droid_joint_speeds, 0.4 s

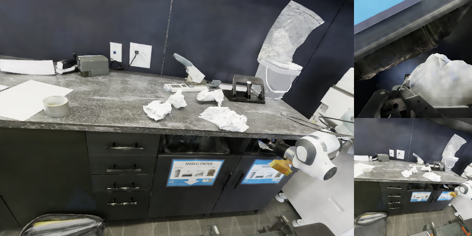R joints -50 69 12 -84 117 135 -133, 663 -386 -118, 93 7 -35, 10 89 44, 67. Camera 34 353 432, 80 -25 -54, -18 -97 18

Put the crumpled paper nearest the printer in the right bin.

[0.09, 0.17, 0.02, 0.29, 0.03, 0.03, 0.04, 0.68]
